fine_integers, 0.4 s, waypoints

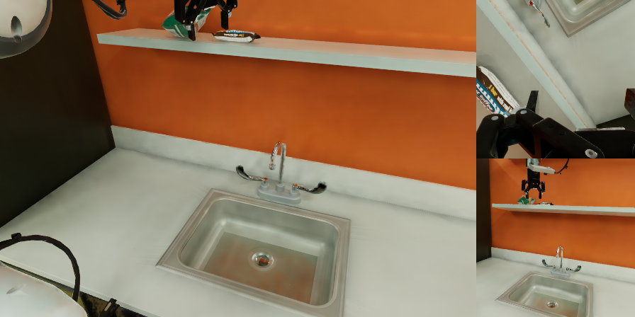R 615 -8 653, 25 8 -96, -83 54 -17, 88. Camera -86 -334 786, 80 29 -53, 34 -94 0
61547,-769,65258,-13944,25194,-690,8780

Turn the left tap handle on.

57523,-152,58515,-5863,28086,-1212,8780
